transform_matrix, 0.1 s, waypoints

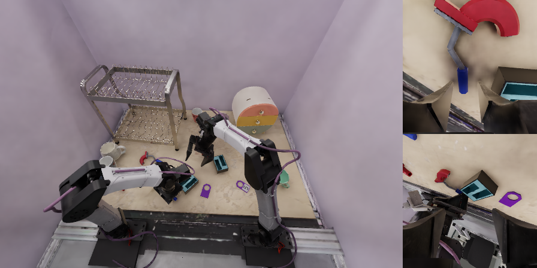R 291 8 123, -11 44 -89, -11 -90 -43, 78. L 151 105 17, 14 17 -98, 79 -61 0, 41. Camera -91 -47 801, 63 4 -78, 4 -100 -1
right matrix: 0.988 -0.108 -0.111 0.291 -0.049 -0.898 0.438 0.008 -0.146 -0.427 -0.892 0.123; gripper: 0.078
left matrix: 0.597 0.791 0.136 0.151 0.772 -0.612 0.172 0.105 0.219 0.002 -0.976 0.017; gripper: 0.041

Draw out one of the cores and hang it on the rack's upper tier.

right matrix: 0.989 -0.099 -0.111 0.292 -0.040 -0.898 0.439 0.008 -0.143 -0.430 -0.892 0.123
left matrix: 0.595 0.789 0.152 0.153 0.765 -0.614 0.192 0.112 0.245 0.002 -0.970 0.013; gripper: 0.040
